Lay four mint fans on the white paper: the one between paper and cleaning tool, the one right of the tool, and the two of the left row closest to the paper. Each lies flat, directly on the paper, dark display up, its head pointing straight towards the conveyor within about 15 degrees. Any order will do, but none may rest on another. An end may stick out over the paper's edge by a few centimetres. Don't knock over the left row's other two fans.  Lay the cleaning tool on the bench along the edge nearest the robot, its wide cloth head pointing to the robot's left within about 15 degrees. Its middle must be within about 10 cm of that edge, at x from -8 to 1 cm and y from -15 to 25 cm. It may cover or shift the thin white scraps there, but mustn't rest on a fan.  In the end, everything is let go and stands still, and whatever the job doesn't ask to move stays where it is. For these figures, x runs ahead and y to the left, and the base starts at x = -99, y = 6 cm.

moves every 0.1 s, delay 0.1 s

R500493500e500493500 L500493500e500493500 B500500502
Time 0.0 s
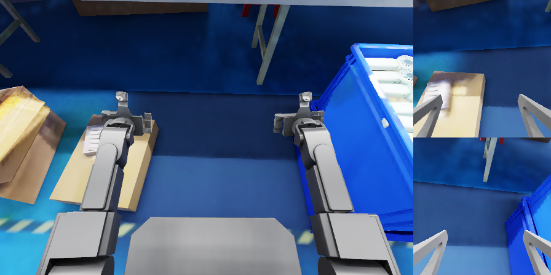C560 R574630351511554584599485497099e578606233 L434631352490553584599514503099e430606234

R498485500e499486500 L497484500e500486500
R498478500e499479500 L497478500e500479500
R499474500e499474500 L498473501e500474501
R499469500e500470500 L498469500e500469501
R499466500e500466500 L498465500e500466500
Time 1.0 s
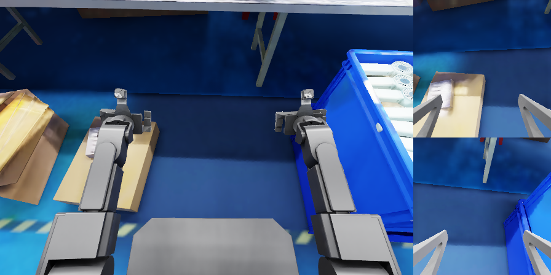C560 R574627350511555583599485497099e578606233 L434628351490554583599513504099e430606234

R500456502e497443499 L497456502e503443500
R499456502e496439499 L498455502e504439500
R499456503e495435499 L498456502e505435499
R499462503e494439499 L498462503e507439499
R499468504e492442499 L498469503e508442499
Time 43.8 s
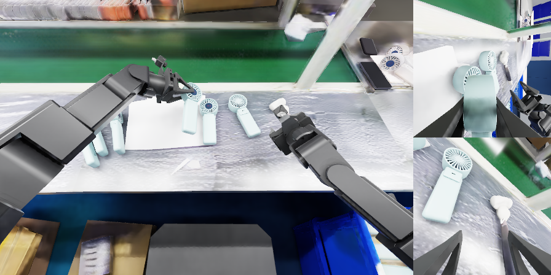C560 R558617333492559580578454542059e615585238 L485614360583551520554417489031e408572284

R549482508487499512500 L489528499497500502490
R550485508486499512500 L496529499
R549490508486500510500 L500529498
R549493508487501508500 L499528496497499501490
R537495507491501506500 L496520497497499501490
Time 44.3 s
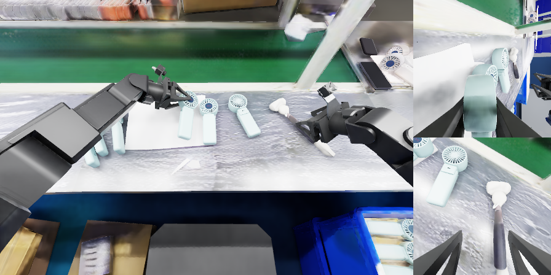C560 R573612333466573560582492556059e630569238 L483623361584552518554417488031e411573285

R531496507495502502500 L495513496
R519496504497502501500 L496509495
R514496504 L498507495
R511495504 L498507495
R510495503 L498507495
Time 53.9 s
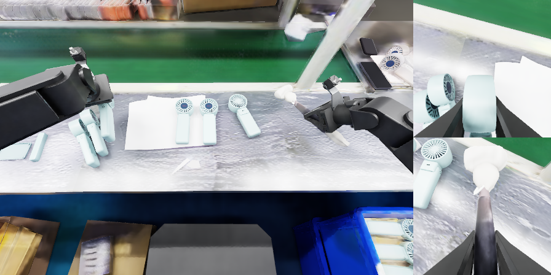C560 R580618341465576554584500554026e628569244 L420607350486585551596499528031e381548273

hold
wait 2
R490500496500497500490 L505499501501502497490
R481501491500494500490 L510498502501503494490
R462503481500487500490 L517500502500504487490
R447507472499482500490 L523500504501506482490
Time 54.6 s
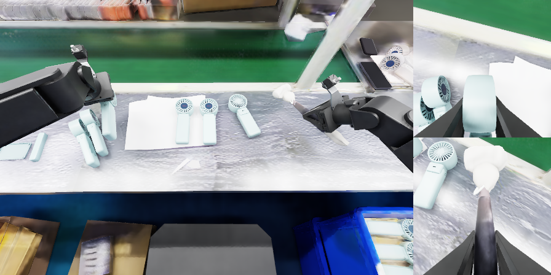C560 R576616339462576554581499559026e628570244 L424606351494585552597493523031e381548272

R436509466499479500490 L524503505502506480490
R428509465499478501490 L525504507501506478490
R423508463498477502490 L523508509500505478490
R425505465499477502490 L523511511501505478490
R428502468501478502490 L528518509500506477490
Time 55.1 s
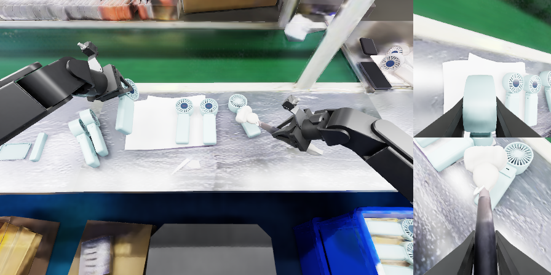C560 R548620324447577535555500583026e623575248 L440603354535577554589456505031e381553268

R428503468501478502490 L527523508499505477490
R427504466500477502490 L524527510499504478490
R427503466500477502490 L523528510499505478490
R432502469500479502490 L517532508497503482490
R437504470499481501490 L510536507497500487490
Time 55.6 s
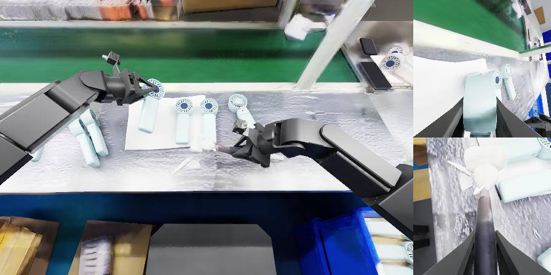C560 R516621308437576513520500598026e610583258 L458608358571553547564424488031e388565269

R454512479499486500490 L504535504497499492490
R468519486499491500490 L501535502496498495490
R485528493499496499490 L499534500496498497490
R490530495 L499535498496498499490
R493529494497499499490 L500534497496498500490
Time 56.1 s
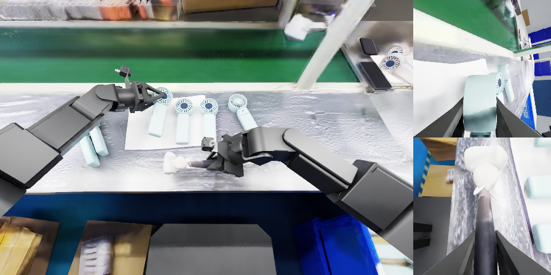C560 R500626302434575503502497600026e599588264 L461619361577545545555418487031e396572272

R493527492497499499490 L500531496497498499490
R494520491497499499490 L500523496497498499490
R494512489497499499490 L500518495496498500490
R493508490 L500512495
R492507490 L501510496
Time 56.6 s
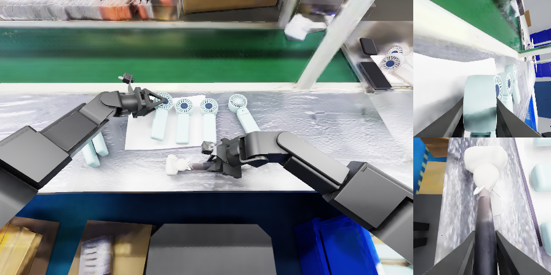C560 R500632303435576503501498600026e597589264 L461625361577545546555418488031e398574272

R492507490 L501510496
R492507490 L501510496
R495505492 L501508496
R499503497 L501505497
hold
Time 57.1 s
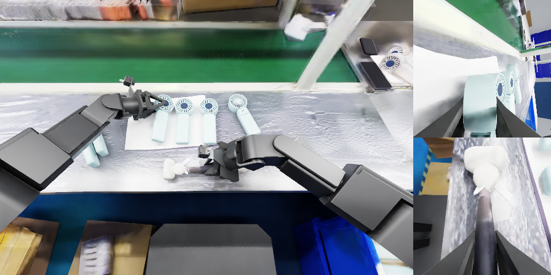C560 R498634300435576501500499600026e596590264 L461628360576546545555417490031e399575272

hold
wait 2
R499499499499500500530 L500500500500500500522
R499499499499500500530 L499499500500500500522
R499489500500500501526 L498499500500500500520
R500480500500500501507 L498498500
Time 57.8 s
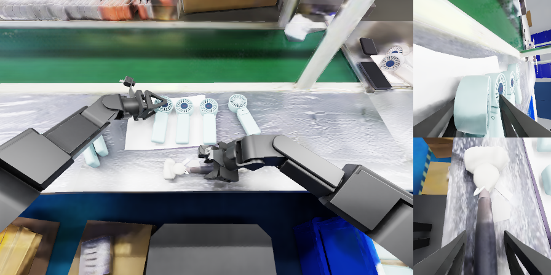C560 R498634300435576500500500600051e596590264 L461628360576546546555417490050e399575272

R503464504501503501500 L492494500
R507451509502506501500 L485490500
R518459518503514502500 L480484500
R532475527504522501500 L474480500
R541488525502526500506 L480465502
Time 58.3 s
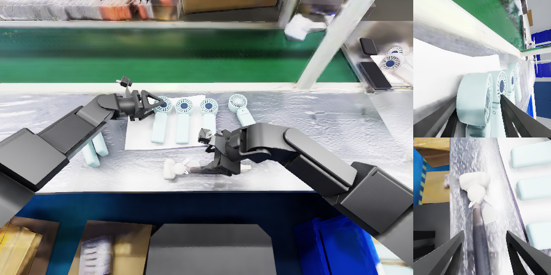C560 R500620305435575510516501599054e598590262 L457627359576547544556417492052e397574271

R539491520501525500506 L489453502
R536487522501525500506 L514447496505500494500
R536485526502525500500 L535445491507500490500
R536486524502525500500 L555459481507501487507
R536487523501526500500 L564474473506501485507
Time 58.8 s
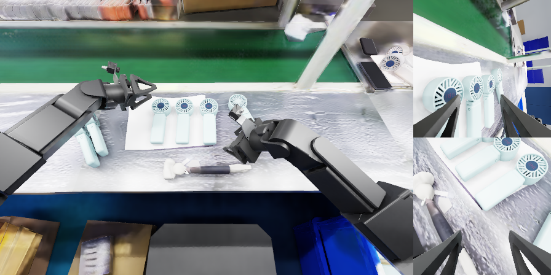C560 R518617318448576539561501580062e602592249 L458609359577539550550414492053e391571267

R533486523502525501505 L569482471505501484508
R530484523502525502505 L570478473506501484505
R524485520501522502505 L566475476506500484507
R522486519502520502500 L563476477506499484505
R516489514502514501500 L557479478505500486505
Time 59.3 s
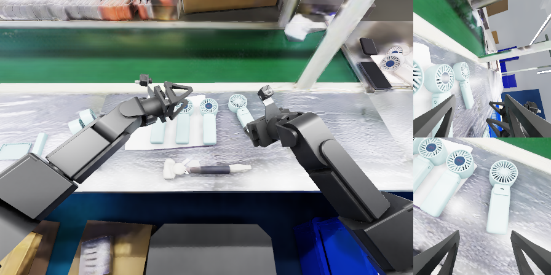C560 R536614330472576559590499544067e599596244 L489603348582514556526404486065e401583262

R510492508501509501500 L551481479504500487500
R506494504500505501500 L534484485504500491500
R503495502 L524489487502501494500
R502495501 L511493493
R501495501 L505494495
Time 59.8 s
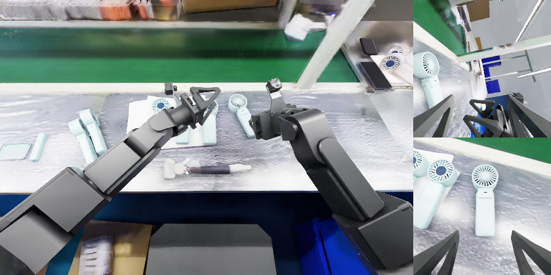C560 R539612333478575562594499534068e596598244 L507597342581498559511402483068e412592260

R501496501 L503494496
R501496501 L503494496
R501496501 L503494496
R500496501 L502495497
R500497501 L501497498
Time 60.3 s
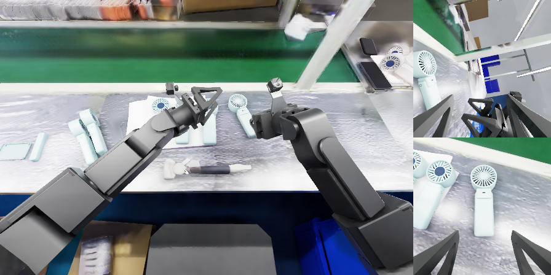C560 R540612333479575562594499533068e596598244 L507596341581497558510402482068e413593260

R499497501
R499497500
R499497500
R500498501
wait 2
R499507503
R498515507
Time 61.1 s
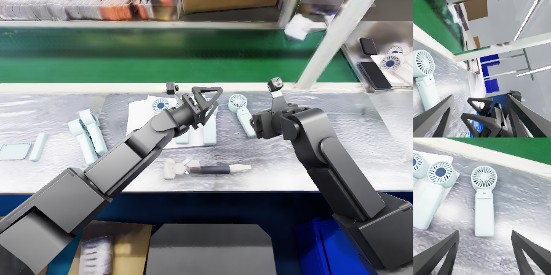C560 R539611333478574563594500533068e596598244 L508596341582497558510402481068e413593260

R496530511
R496541513
R496540509497500498500
R498534506498500498500
R500528504
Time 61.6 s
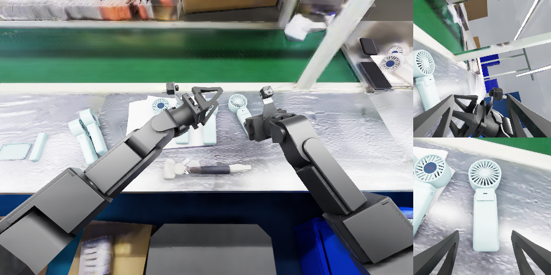C560 R537623338477573564594500533068e593599244 L508596341582497558510402481068e413593260

R501529501
R500527499497499498500
R500526497497499498500
R500517497
R500511496
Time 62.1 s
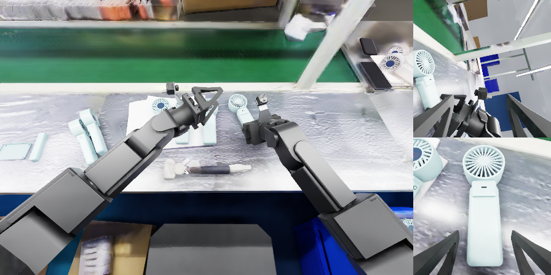C560 R538632340478573564594500533068e592600244 L508596341582497558510402481068e413593260

R499507496
R499507496
R499507497
R500506497
R500504498
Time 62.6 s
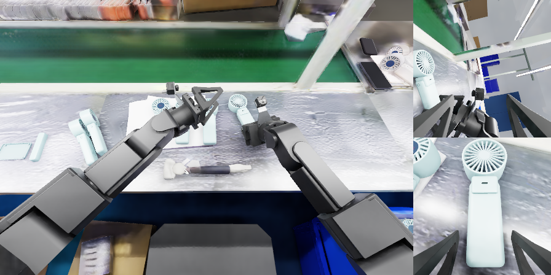C560 R537634339478574563594500533068e592600245 L508596341582497558510402481068e413593260

R500502499
hold
hold
hold
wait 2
R500499500500500500460
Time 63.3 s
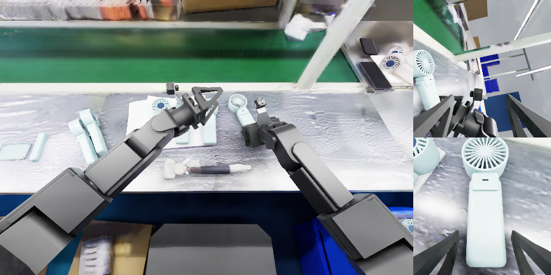C560 R537635339478575563594499534068e592600244 L508596341582497558510402481068e413593260

R500499500500500500460
R500499500500500500460
R500499500500500500460
R500499500500500500460
R500499500500500500460
